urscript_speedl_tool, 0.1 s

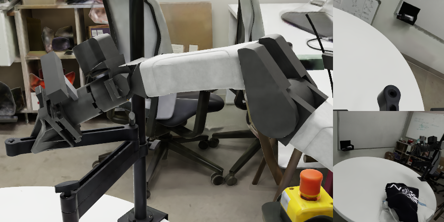R -236 407 792, -90 42 -8, -27 -42 87, 21. Camera 523, 0 39 92, 100 0 0

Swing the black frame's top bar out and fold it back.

speedl(in_tool([0.031, -0.059, -0.027, 0.31, 0.05, -0.15]), a=5)
rq_move(255)
